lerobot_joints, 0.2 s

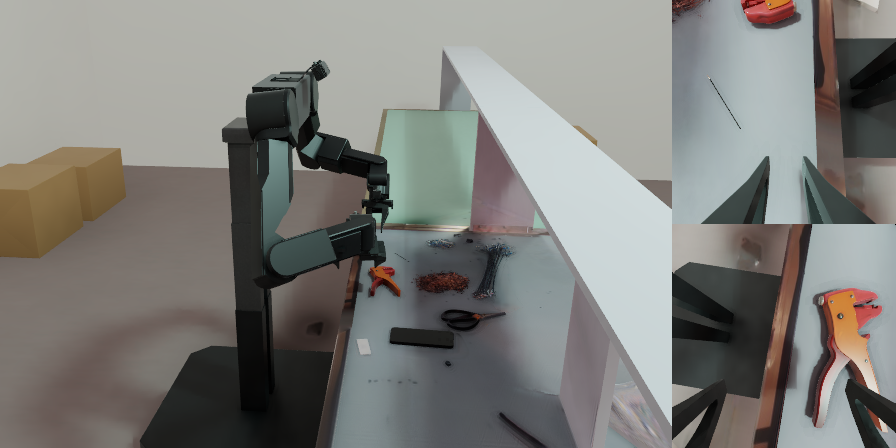R joints -7 33 37 -109 -35 58 65, 319 -88 76, -8 50 -86, 99 17 0, 99. L joints 1 -47 -20 99 25 -68 -35, 361 225 67, 1 -57 -82, -100 -1 -1, 27. Torso joints 72. Base. Camera 426 -1737 798, -9 93 -34, 99 10 0
{"right_j1.pos": -6.9, "right_j2.pos": 33.5, "right_j3.pos": 37.5, "right_j4.pos": -109.4, "right_j5.pos": -35.3, "right_j6.pos": 58.0, "right_j7.pos": 65.4, "right_grip.pos": 99, "left_j1.pos": 1.3, "left_j2.pos": -47.2, "left_j3.pos": -20.3, "left_j4.pos": 99.1, "left_j5.pos": 25.3, "left_j6.pos": -67.8, "left_j7.pos": -34.9, "left_grip.pos": 27, "t1.pos": 72.4, "forward.pos": 0.0, "left.pos": 0.0, "turn_left.pos": 0.0}

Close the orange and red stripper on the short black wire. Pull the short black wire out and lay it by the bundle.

{"right_j1.pos": -6.9, "right_j2.pos": 33.5, "right_j3.pos": 37.5, "right_j4.pos": -109.4, "right_j5.pos": -35.3, "right_j6.pos": 58.0, "right_j7.pos": 65.4, "right_grip.pos": 99, "left_j1.pos": 1.3, "left_j2.pos": -47.2, "left_j3.pos": -20.3, "left_j4.pos": 99.1, "left_j5.pos": 25.3, "left_j6.pos": -67.8, "left_j7.pos": -34.9, "left_grip.pos": 27, "t1.pos": 72.4, "forward.pos": 10.5, "left.pos": -0.2, "turn_left.pos": 0.0}
